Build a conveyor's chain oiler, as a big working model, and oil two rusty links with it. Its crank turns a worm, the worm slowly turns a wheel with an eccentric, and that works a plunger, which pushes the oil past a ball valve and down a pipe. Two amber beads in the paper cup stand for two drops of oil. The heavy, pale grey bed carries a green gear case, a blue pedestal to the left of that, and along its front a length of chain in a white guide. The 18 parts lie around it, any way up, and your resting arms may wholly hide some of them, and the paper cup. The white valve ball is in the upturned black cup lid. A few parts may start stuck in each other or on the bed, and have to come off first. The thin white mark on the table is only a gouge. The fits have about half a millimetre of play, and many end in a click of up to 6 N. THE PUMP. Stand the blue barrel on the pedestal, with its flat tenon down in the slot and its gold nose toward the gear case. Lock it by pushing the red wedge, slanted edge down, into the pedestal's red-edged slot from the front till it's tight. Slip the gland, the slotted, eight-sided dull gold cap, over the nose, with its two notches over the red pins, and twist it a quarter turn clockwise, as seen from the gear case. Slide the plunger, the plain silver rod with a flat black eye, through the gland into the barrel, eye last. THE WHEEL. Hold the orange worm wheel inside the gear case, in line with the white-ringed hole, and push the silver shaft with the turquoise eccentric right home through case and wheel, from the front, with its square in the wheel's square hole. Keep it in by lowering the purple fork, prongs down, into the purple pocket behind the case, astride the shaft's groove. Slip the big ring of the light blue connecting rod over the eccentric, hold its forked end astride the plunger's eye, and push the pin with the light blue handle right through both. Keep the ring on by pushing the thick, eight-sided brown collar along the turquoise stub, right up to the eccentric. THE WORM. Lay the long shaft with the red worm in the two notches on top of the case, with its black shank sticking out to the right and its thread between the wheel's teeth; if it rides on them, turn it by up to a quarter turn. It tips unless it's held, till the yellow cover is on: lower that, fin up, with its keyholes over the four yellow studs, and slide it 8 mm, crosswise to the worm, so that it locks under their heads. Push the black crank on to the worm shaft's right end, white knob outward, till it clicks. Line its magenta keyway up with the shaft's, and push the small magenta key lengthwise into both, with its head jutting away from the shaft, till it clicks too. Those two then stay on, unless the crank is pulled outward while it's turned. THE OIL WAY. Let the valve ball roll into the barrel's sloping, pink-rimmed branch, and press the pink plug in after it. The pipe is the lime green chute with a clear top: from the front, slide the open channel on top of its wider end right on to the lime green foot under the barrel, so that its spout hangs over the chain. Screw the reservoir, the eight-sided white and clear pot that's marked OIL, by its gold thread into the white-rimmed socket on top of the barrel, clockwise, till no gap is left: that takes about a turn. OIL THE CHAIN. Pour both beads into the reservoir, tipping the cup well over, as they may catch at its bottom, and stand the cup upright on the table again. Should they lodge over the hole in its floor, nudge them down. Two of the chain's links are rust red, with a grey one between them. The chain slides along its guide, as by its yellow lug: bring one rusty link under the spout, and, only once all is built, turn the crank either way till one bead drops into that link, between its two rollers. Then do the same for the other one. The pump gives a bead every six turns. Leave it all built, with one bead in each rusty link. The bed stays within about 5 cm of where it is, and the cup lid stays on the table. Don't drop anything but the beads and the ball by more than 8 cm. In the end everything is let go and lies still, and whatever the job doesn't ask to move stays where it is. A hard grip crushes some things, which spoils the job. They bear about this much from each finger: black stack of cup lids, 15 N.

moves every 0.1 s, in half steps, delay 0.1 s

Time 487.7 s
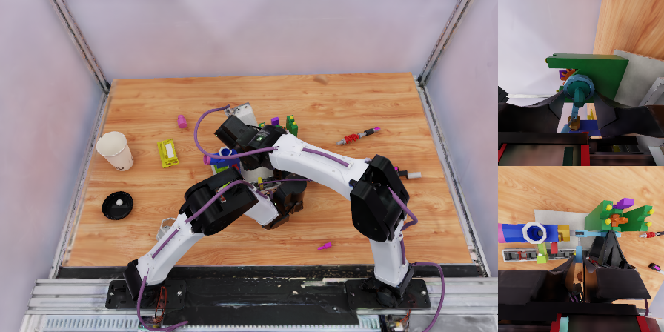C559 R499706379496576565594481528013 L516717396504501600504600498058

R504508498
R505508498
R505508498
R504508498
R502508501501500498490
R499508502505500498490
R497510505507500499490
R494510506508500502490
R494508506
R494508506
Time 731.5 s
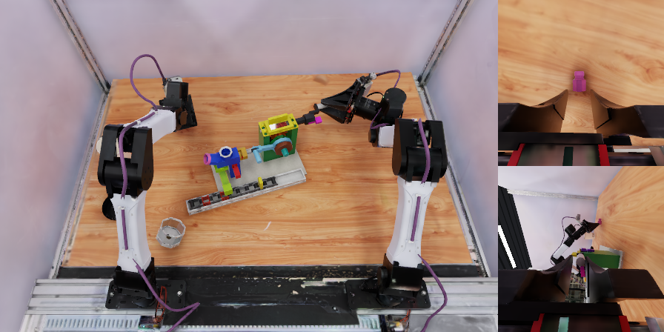C559 R548702423411496545499600506025 L437733432482571568597501525047

L500510521
L498508520
L499508518
L498508515
L500506509
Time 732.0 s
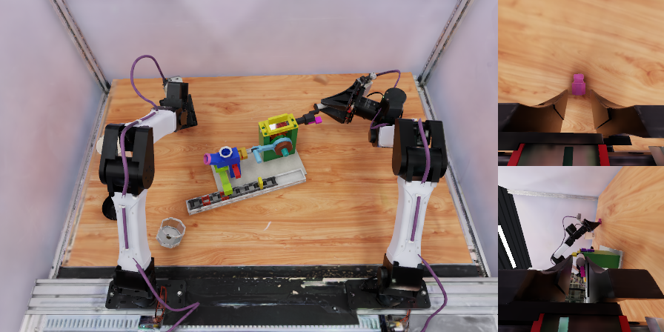C559 R548702423411496545499600506025 L437735434482571568597500525047

L502500505
L502496504
L502496501
hold
hold
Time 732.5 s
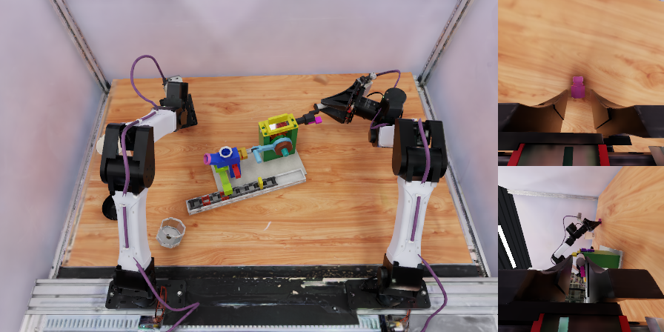C559 R548702423411496545499600506025 L437735435482570569597500525047

L499502497
L499504497
L499506497
L497510498
L498510496
L498510496
L497512494497500501460
L497512494497500501460
L497512494497500501465
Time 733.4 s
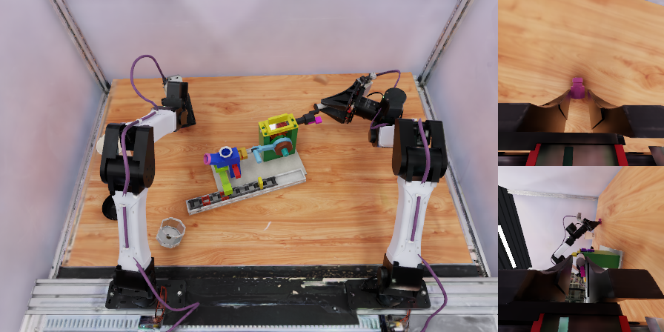C559 R548702423411496545499600506025 L437734435483570570597499525031

L497512494497500501474
L498512492497500501474
L497512494497500501474
L498512492
L498512492
L498512492
